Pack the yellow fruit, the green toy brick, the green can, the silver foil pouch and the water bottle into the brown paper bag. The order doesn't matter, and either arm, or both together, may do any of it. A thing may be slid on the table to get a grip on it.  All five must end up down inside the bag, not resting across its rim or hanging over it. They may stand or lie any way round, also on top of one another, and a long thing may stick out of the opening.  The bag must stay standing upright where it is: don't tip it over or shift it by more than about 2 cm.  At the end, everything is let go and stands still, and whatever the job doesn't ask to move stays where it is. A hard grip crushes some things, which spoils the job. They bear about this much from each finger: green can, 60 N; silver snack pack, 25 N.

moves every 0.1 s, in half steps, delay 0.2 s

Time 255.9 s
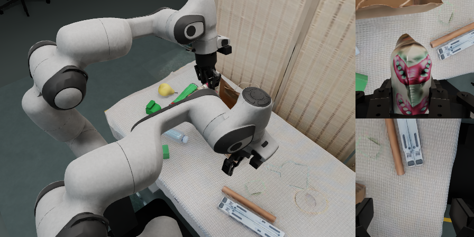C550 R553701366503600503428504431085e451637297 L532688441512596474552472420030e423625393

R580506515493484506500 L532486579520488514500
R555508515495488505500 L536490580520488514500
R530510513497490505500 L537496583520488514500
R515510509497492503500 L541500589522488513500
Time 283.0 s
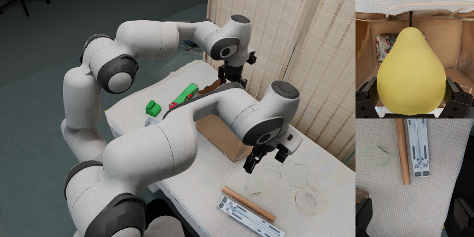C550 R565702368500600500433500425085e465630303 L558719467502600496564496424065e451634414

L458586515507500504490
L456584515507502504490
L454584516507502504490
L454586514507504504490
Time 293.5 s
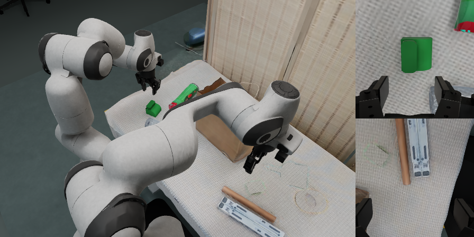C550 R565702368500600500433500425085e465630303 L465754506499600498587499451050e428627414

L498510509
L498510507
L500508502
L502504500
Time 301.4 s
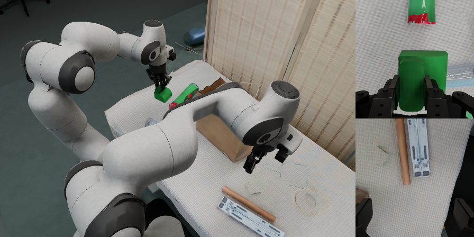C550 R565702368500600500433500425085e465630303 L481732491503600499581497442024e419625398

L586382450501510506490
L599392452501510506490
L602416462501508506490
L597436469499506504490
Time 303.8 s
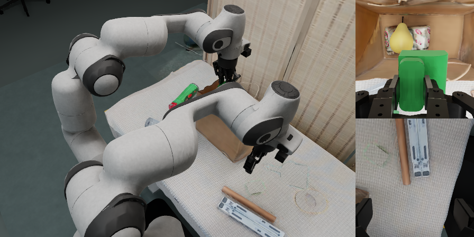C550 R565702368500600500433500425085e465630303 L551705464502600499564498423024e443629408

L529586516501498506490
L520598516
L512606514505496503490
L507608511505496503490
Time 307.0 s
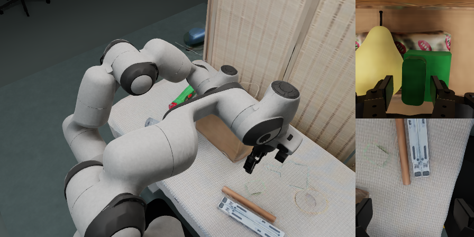C550 R565702368500600500433500425085e465630303 L553769466500600500564500423041e463643422

hold
L498476500
L498450500
L496408499
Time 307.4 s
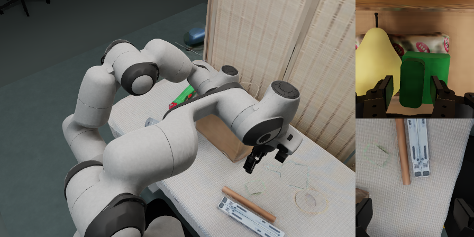C550 R565702368500600500433500425085e465630303 L554770466501600499564499423041e464643422

L495372497
L489338497
L484320494
L481360488
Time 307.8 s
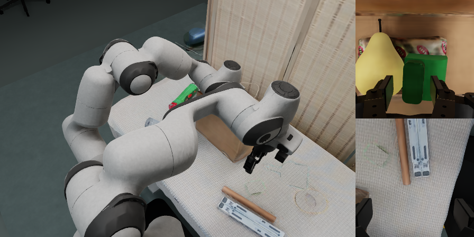C550 R565702368500600500433500425085e465630303 L555762468500600500564500423041e462642421

L477366489
L473368490
L474358494
L474342496
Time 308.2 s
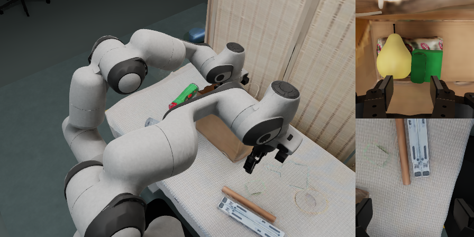C550 R565702368500600500433500425085e465630303 L554740470499600502563502423041e455636416

L477376491495498497500
L482416484495498497500
L486458477493498498500
L487482474493498498500
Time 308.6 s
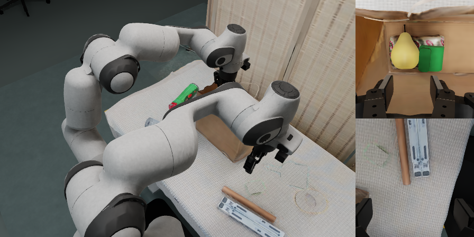C550 R565702368500600500433500425085e465630303 L552724473499600502564503423041e451633414

L490488476491498498500
L490486476493498498500
L489486480
L488486486
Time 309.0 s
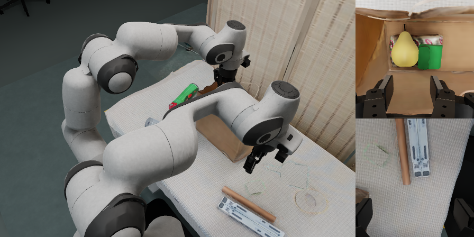C550 R565702368500600500433500425085e465630303 L552722471499600500564501423041e450633413

L489486488
L490492492
L492496494
L497502497
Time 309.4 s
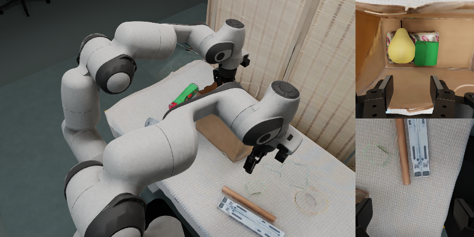C550 R565702368500600500433500425085e465630303 L551720470500600499565499424041e449632413

L502504500
L505504503
L505504503
L505502505
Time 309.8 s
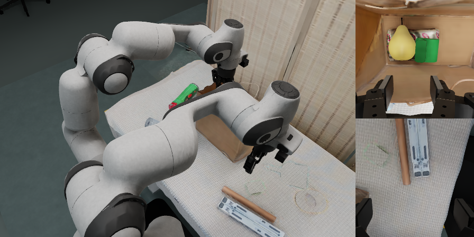C550 R565702368500600500433500425085e465630303 L550720469500600499564500424041e447631412

L505502505
L507502504
L507502502
L507502502
L507502502
L505502503
L505502503
L505502503
L504502501
L494482516
L483462529
L466462552498496500500
L449468568499494502500
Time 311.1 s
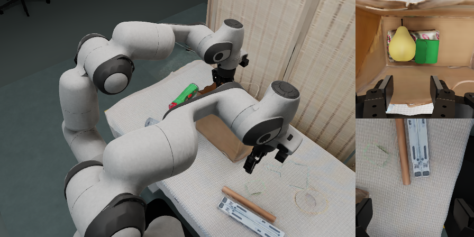C550 R566702368500600500433500425085e465630303 L550720470500600500564500424041e447631412

L435478576497492503500
L442486558497494503500
L444490555497494503500
L444490555497494503500
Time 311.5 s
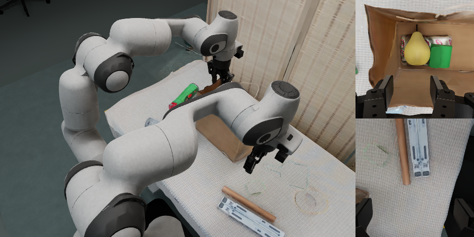C550 R566702368500600500433500425085e465630303 L545717480501600501567500425041e446631413

L439490561497494503500
L447490550496494501500
L446490555496494501500
L444492557496494501500
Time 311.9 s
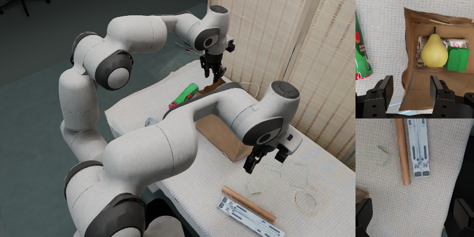C550 R565702368500600500433500425085e465630303 L537717491500600501569501428041e445631415

L442492564496494501500
L453494553496494501500
L452504555496494501500
L453516559496492501500
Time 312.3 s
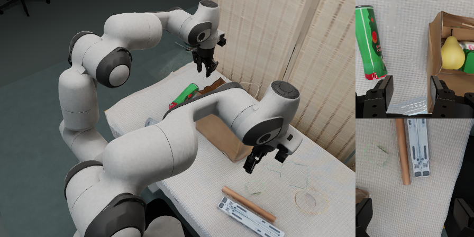C550 R565702368500600500433500425085e465630303 L529716500501600501571500430041e444632417

L451526566496492501500
L463522557496494501500
L467536556498494500540
L470546555498492500540
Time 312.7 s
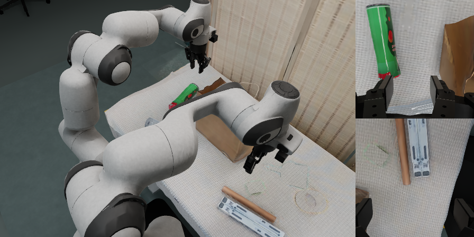C550 R565702368500600500433500425085e465630303 L522719507500600500574500432041e443632419

L469558557498492499540
L474548546498492499532
L475558541498492499519
L478566536500492498507
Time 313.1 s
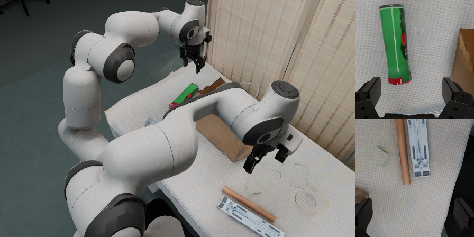C550 R565702368500600500433500425085e465630303 L517725515499600500576500435072e445634423

L479574532500492498500
L481566523500494498500
L484562516
L486552512498496499500
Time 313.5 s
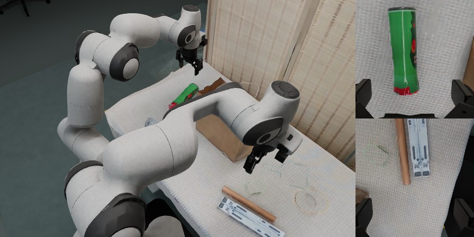C550 R565702368500600500433500425085e465630303 L514735521499600500579501438085e447637428

L489544507
L489538505498496499500
L489532505
L491526504
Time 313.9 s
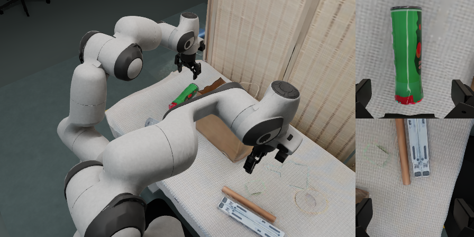C550 R565702368500600500433500425085e465630303 L513744523499600500580500440085e449639431

L491522504
L492520502500496498500
L492520502
L490520502
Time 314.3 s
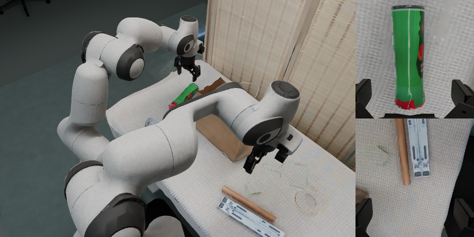C550 R565702368500600500433500425085e465630303 L512748524499600499580500441085e450641432

L492516500
L492510500
L494506500
L494502500
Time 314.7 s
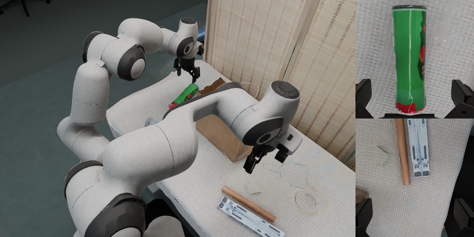C550 R565702368500600500433500425085e465630303 L512750524499600500581501441085e450641433

L494500500
L494500500
L495500497
L499500496
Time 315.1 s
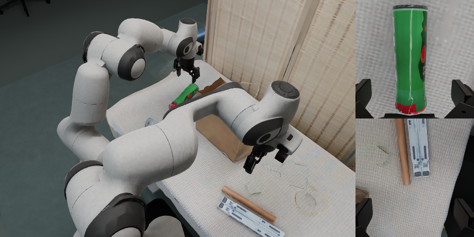C550 R565702368500600500433500425085e465630303 L512751524499600499581500442085e450641433

L502498493
L503498495
L503496495
L500496498
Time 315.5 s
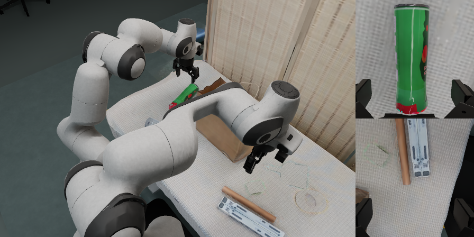C550 R565702368500600500433500425085e465630303 L511751524500600499581500442085e450641433

L498496499
L498496499
L498496499
L500496498
L500496498
L500496498
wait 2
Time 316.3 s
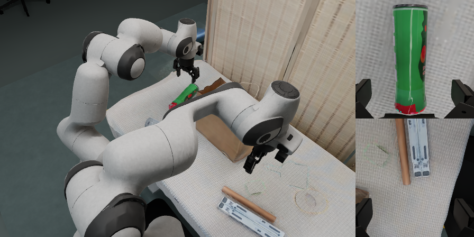C550 R565702368500600500433500425085e465630303 L511751524500600499581500442085e450641433

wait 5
L498524500
L498546500
L498574500
L501596504
L504594509
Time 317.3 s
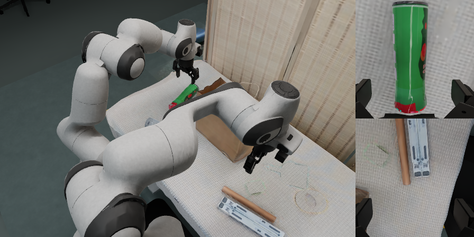C550 R565702368500600500433500425085e465630303 L511753523500600499581500442085e450641433

L507600513
L510604514
L510588516
L510586514
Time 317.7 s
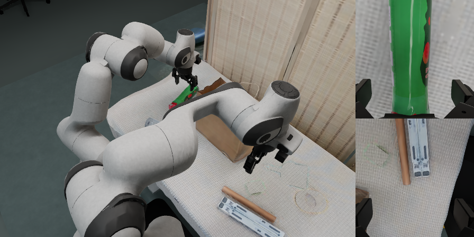C550 R565702368500600500433500425085e465630303 L510765522500600499581500442085e452644436

L510580514
L510570516
L510564514
L510556516
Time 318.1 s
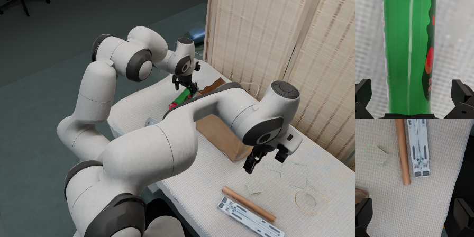C550 R565702368500600500433500425085e465630303 L510775522499600499582500442085e455648439

L510550516
L510544516
L512540516
L513538517
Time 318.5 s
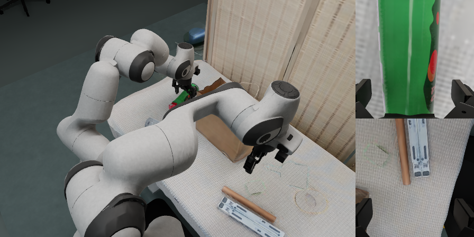C550 R565702368500600500433500425085e465630303 L509782522499600499582500442085e457651441

L513536517
L513536517
L513534517
L513530517
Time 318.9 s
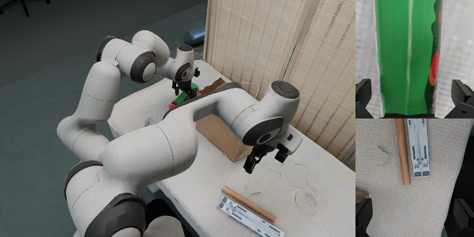C550 R565702368500600500433500425085e465630303 L509784522499600499582500442085e458652442

L513526519
L513522519
L515520519
L515520519502502500460
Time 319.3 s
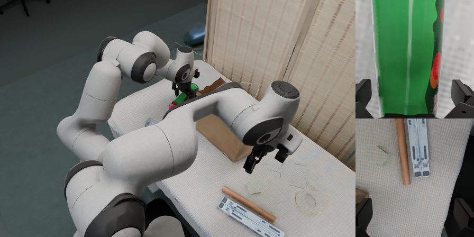C550 R565702368500600500433500425085e465630303 L509786522499600499582500442085e458653443

L515520519502502500460
L513518517502502500460
L509516512500502500460
L506512509500502500460e506512507
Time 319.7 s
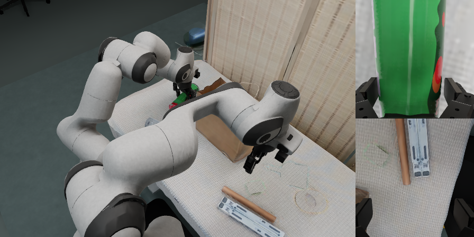C550 R565702368500600500433500425085e465630303 L510786523500600499581500442065e458654443

L504512507500502500460
L503512505500500500460
L503512505
L503512505
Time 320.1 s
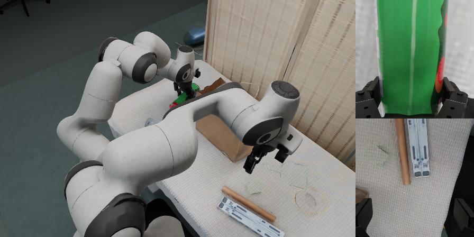C550 R565702368500600500433500425085e465630303 L510786523500600499581500441059e459654443

L503512505
L503512503
L503512503
L501512504
L500512502
L500512502
L500512502
L500512502
L500512502
L500512502
L500512502
L500512502
L500512502
L500512502
L500512502
R499496511501492504500 L500484502
R495494522500484506500 L500456502
R494490533500476510500 L500428502500502500490
R494490541501472514500 L499402496
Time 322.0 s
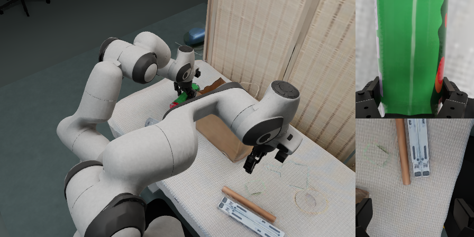C550 R565702368500600500435500424085e465630303 L511786524500600500581500441059e458654443

R497494546504472516500 L493384489498504499490
R498498550504472517500 L489370480497508497490
R499500552505472519500 L485364473496512493490
R497502554505470521500 L484364467496512491490
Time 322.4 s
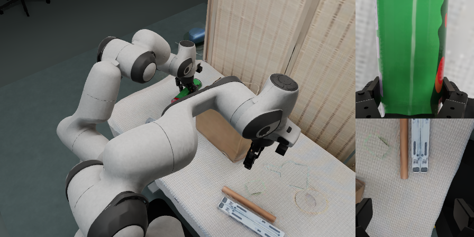C550 R564699372498600499443498418085e467630303 L513778526502600500580499440059e457652442

R497502546504476517500 L481394464496510493490
R498502548506476517500 L479398458496512491490
R496502549506474517500 L480400453497516488490
R492500551507472519500 L481392449496518484490
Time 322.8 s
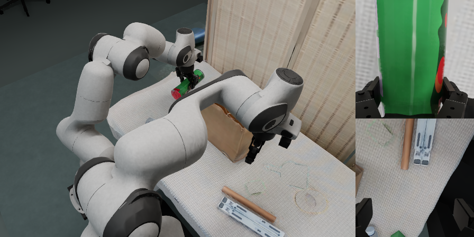C550 R563698376493600500453497412085e472628304 L514762527507600500576495436059e452645438

R493502545504478517500 L478406452497514488490
R493500547504478517500 L477400450497514488490
R496500549506476517500 L477396448497516488490
R494500551506472517500 L481388447499518486490
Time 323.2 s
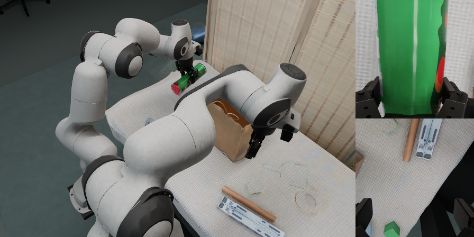C550 R562697381488599501463496407085e477627304 L515751525514599499570489430059e447641434

R497502544506476517500 L480406451500514490490
R495502547506476517500 L478406446499516488490
R496502549506476517500 L480404437499518486490
R494500551509472518500 L483398430500520484490
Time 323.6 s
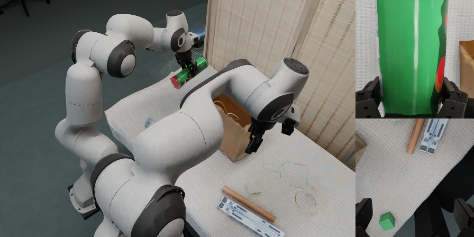C550 R561696385484599501473497404085e482626305 L516738524521598498564485424059e443636429

R495502545506478517500 L480416437501516487490
R495502547508476516500 L479416425501518487490
R494502549508476516500 L483420414502520485490
R493500553509472518500 L486418403503522481490
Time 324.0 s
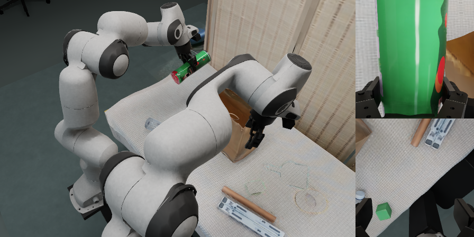C550 R560695389480598502483499401085e487626305 L517727520530595497555481419059e439632423

R493502547508478516500 L481434414502518485490
R494502549508478516500 L480442402502518485490
R496502549509476518500 L482448393504518484490
R492502551509474518500 L486450380504520483490
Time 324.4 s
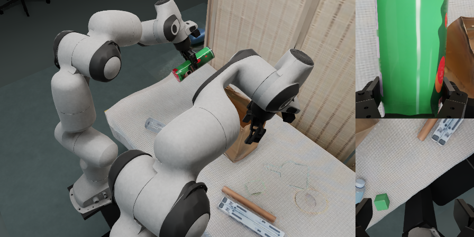C550 R560693394475597503495501400085e492625306 L519716512539592496543478413059e434629415

R495502547508478516500 L484460397505516486490
R496504549508478516500 L485468390507516486490
R494502549511476518500 L488476386508516484490
R492502551511474518500 L494480376510516481490
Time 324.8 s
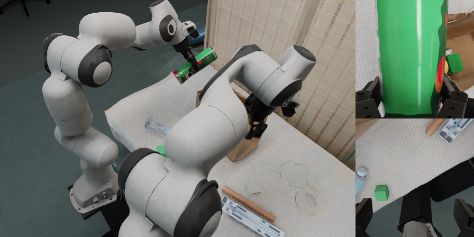C550 R559692398471596503504504400085e497626307 L521711502546588493533476409059e430626408

R493504547508480516500 L490486393507512488490
R494502549511478518500 L487488390509512487490
R494502549511476518500 L488490386509512485490
R493502553513474519500 L492492378510514483490
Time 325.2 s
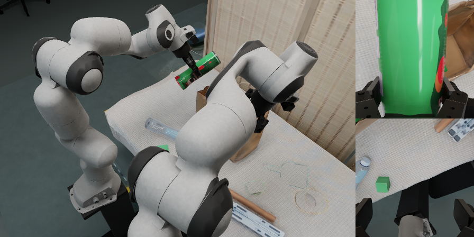C550 R558691402467594504513508401085e502626308 L523709491553584492524476406059e425625400

R493504547511480518500 L486496394509510487490
R494504549511480518500 L487496390509510487490
R492502549511478518500 L486494388511510485490
R491500554513476519500 L490494379512512483490
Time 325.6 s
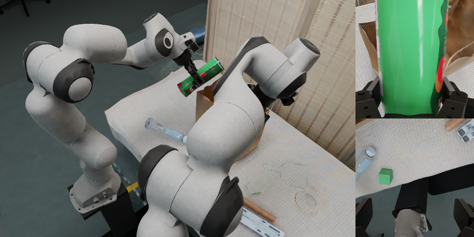C550 R557690406463593504523514404085e507627310 L526709479559580491516478404059e421624393

R491502548510480516500 L484496395509510485490
R492504549513480517500 L483500393511510485490
R492504551513478517500 L485500390512512483490
R491502554513474519500 L489502383514514482490
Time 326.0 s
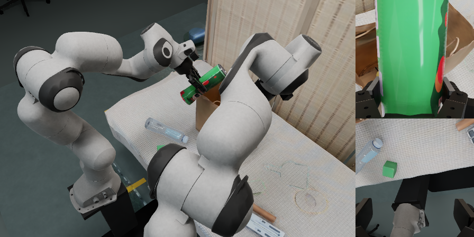C550 R556689411459591505531519407085e512628311 L529708467565576491508481402059e415625387

R491504548511480518500 L485504399511510487490
R492504549513480517500 L483508397511510485490
R494506551513478517500 L484510395512512483490
R492504551513476517500 L485514392514512480490
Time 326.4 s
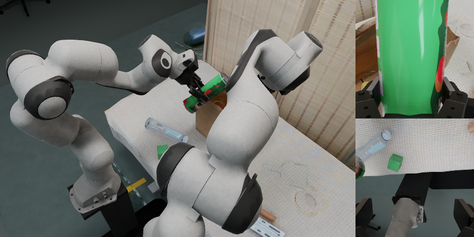C550 R555687415455589506539525411085e517630313 L532709455570571491501486401059e410626383

R493506547510480516500 L482512403511510485490
R495508545510482516500 L479518415509510487490
R496510540510484514500 L478518429509508487490
R497510538509486512500 L478518437509508487490
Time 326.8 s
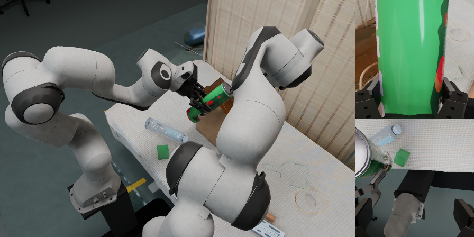C550 R554686420450586507546533417085e522632316 L534712442576565490494492400059e405627382

R496510534507486511500 L478518444508506490490
R496510532507488511500 L477514450506506492490
R495512528505490511500 L477510456506504492490
R497514528504490509500 L478508460505504495490
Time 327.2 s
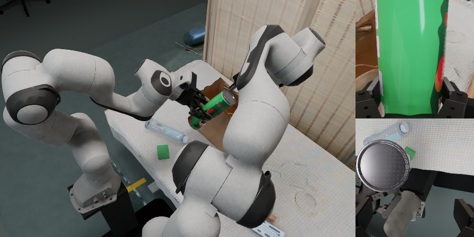C550 R554685422448585507549537421085e524634317 L535715436578561490491496400059e404627382

R496514526502490510500 L478508462505504495490
R496514526502492510500 L478508462505504495490
R496514526502492510500 L479508464505504495490
R498516525502492508500 L478506468503504495490
